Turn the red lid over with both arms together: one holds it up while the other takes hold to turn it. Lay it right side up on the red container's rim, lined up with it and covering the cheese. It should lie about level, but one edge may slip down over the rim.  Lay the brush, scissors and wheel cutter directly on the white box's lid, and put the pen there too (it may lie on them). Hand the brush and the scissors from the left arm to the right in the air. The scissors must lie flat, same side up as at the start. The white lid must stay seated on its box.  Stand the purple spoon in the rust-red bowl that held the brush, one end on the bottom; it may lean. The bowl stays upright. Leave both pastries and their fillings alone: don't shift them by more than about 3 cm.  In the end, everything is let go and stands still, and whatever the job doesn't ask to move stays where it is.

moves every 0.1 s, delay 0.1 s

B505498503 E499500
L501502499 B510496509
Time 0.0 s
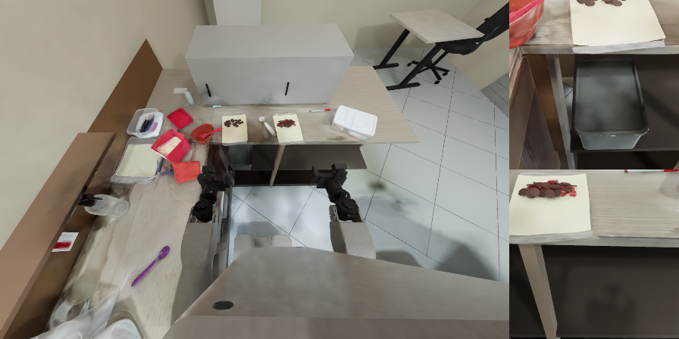C564 R579647324500534594600498501089e574640166 L456654322502540592600499498089e460639164 E500564

L501502499 B514495514
B518493515
B519493517
B519493517
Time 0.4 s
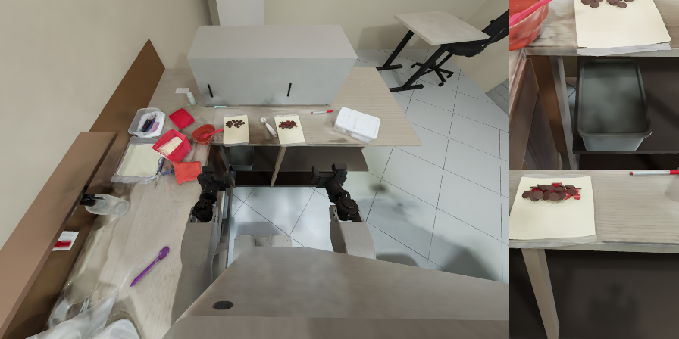C563 R579644325500534594600498501089e574636165 L457650323502540592600499498089e460635164 E500564

B520493516
B519493516
B520493516
B519492516
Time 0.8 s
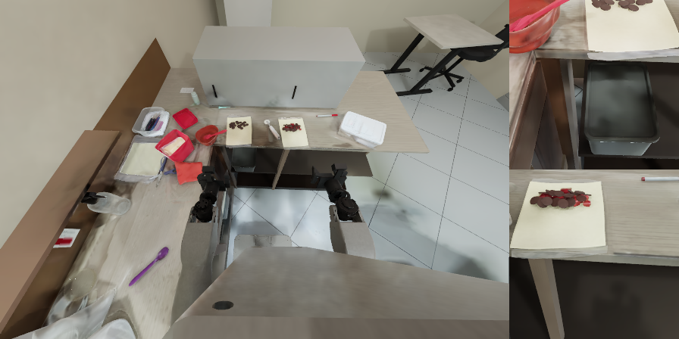C564 R579645321500534594600498501089e575638162 L457652319502540592600499498089e461637161 E500564

B519492517
B519492517
B520493517
B520493517
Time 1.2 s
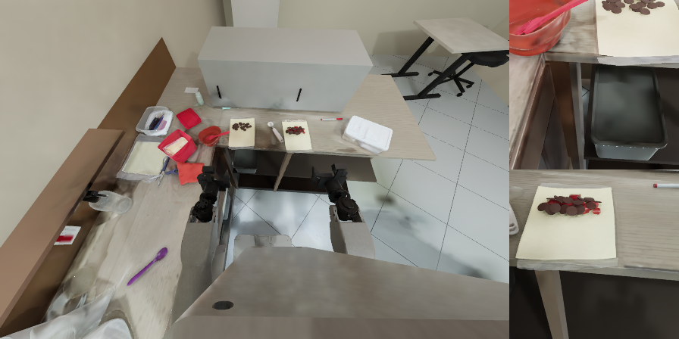C564 R577647328499534594600498501089e573639169 L455653325501540592600499499089e459639167 E500564

B520493516
B519493516
B519492516
B519492517
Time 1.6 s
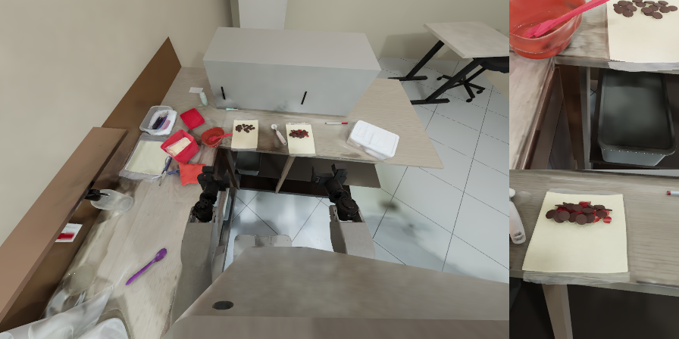C564 R577650330499534594600498501089e573642171 L454656328502540592600499499089e459641169 E500564

B519492517
B520493517
B520493517
B520493516
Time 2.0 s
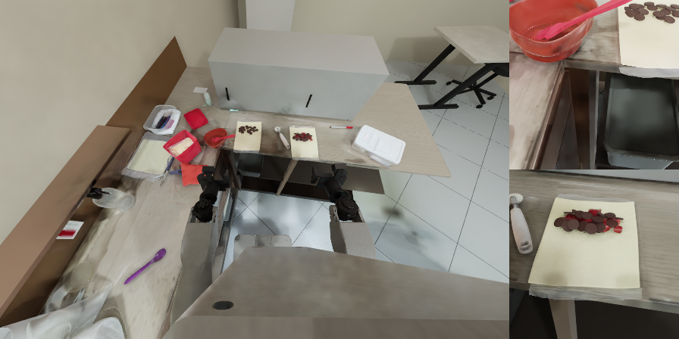C564 R575651322500534594600498501089e570643163 L452657320502540592600499498089e456642161 E500564

B519492516
B519492516
B519492517
B519493517
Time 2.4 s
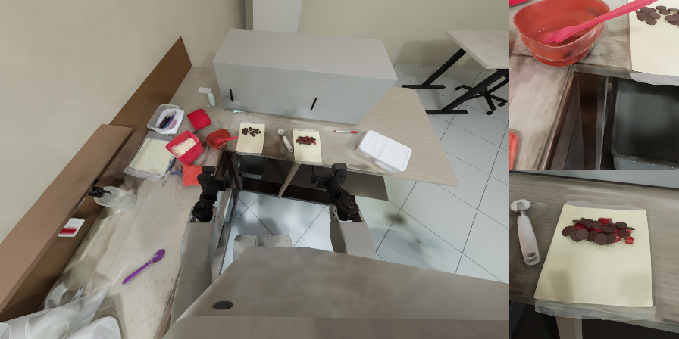C565 R582647324500534594600498501089e577640165 L459654322502540592600499498089e463639164 E500564

B519493517
B519493516
B519492516
B519492516
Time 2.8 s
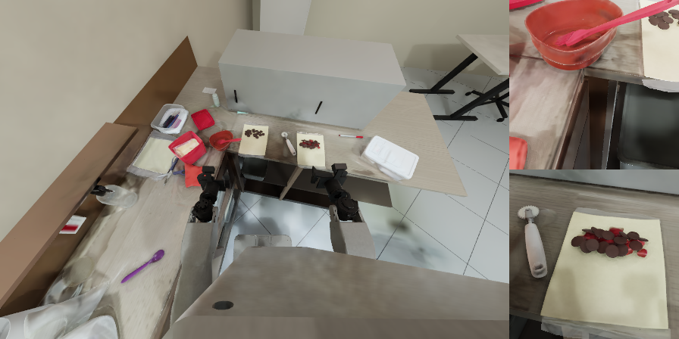C564 R578649325500534594600498501089e573641166 L455655323502540592600499498089e459640164 E500564

B519492517
B519492517
B519492517
B519493516
